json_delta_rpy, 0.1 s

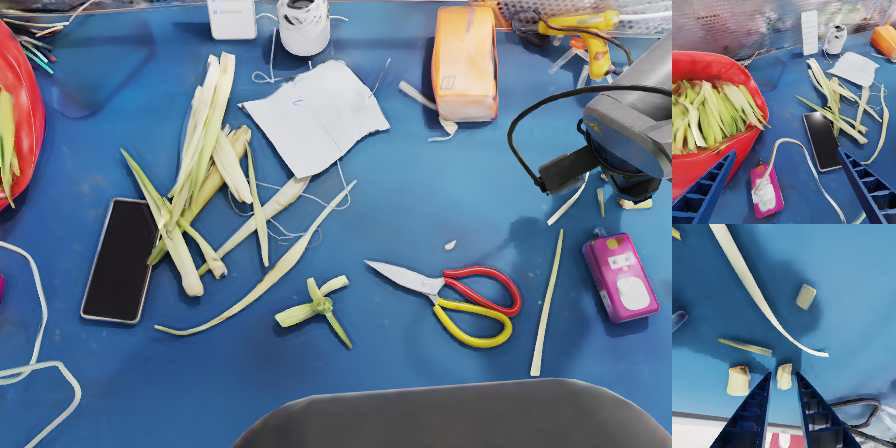R 465 -419 13, 10 -32 -94, 96 27 1, 23. L 334 413 245, 74 -31 -60, -37 -93 3, 101. Camera 134 3 779, 35 -3 -94, -7 -100 0

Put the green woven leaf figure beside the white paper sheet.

{"right": {"position": {"x": -0.3, "y": 1.2, "z": 3.4}, "grip": 0.24}}
